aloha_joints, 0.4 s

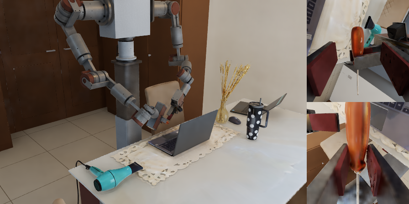R joints 128 -94 -103 -24 57 89 -16, 348 -27 194, -41 72 -56, 0 -61 -79, 18. L joints -91 -80 143 -88 -51 35 -52, 368 25 214, 14 -82 -55, 37 -47 80, 46. Torso joints 364. Base. Camera 1429 -1153 882, -67 66 -34, 70 71 0
[-1.584, -1.390, 2.492, -1.531, -0.882, 0.609, -0.911, 0.55, 2.239, -1.634, -1.793, -0.417, 0.992, 1.556, -0.283, 0.21, 0.364, 0.000, 0.000, 0.000]

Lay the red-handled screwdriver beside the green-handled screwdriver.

[-1.605, -1.440, 2.494, -1.435, -0.916, 0.578, -0.855, 0.55, 2.239, -1.635, -1.793, -0.417, 0.992, 1.556, -0.283, 0.15, 0.364, 0.000, 0.000, 0.000]
